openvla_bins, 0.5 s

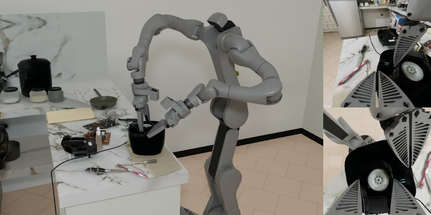R -89 92 1882, 9 92 38, -32 39 -86, 86. L -60 137 1793, -76 62 17, -7 -34 94, 4. Camera 887, 0 -94 -34

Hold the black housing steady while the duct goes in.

128 134 130 126 123 128 97 128 128 128 128 128 128 0
